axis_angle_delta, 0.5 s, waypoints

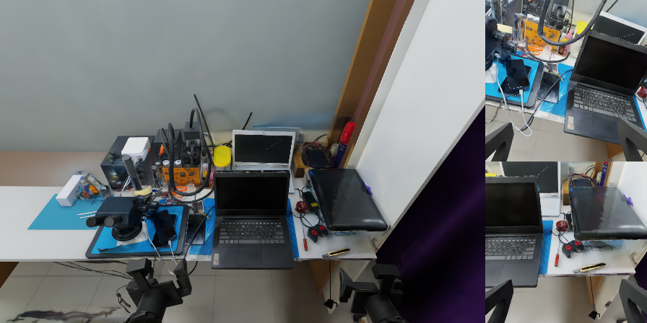R 450 -256 320, 94 -1 -34, -1 -100 0, 89. L 447 239 326, 94 1 -34, 12 -95 29, 90. Base. Head 0 40. Camera 155 58 934, 77 -1 -64, 1 -100 2

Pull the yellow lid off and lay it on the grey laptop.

right position: 0.0 0.2 0.9; rotation: -0.77 -0.15 0.61 0.8; gripper: 8.9
left position: 0.0 -0.1 0.6; rotation: 0.74 0.25 -0.63 0.4; gripper: 8.9
base: 0.0 0.0 0.0
